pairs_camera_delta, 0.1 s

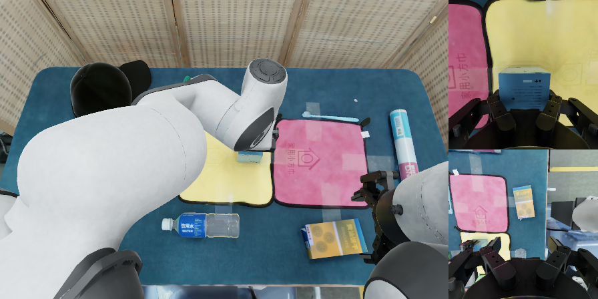R 231 128 425, 1 38 93, -4 93 -37, 85. L 77 -14 763, -1 39 92, -100 -5 1, 68. Camera 746, -1 -38 -93

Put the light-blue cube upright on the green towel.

L: position x=+2 y=-3 z=+1 rotation rx=+0.9 ry=+0.8 rz=-0.4 grip=-1
